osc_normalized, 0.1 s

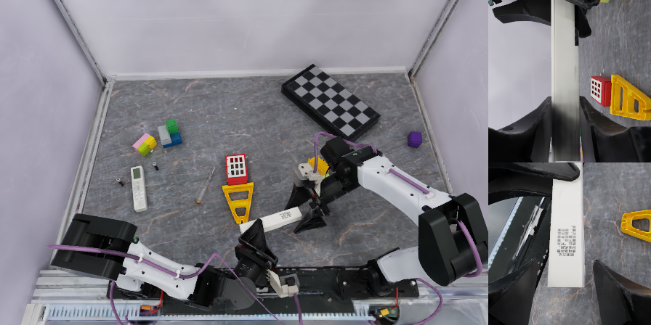R 134 -80 145, -38 86 -34, 92 32 -22, 58. L 104 -1 160, 81 -57 -14, -19 -3 -98, 24. Camera -164 13 955, 49 3 -87, 0 -100 -3

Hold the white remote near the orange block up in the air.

[-0.003, -0.001, 0.002, 0.000, 0.000, 0.000, -0.36, 0.000, 0.000, 0.000, 0.000, 0.000, 0.000, 0.55]
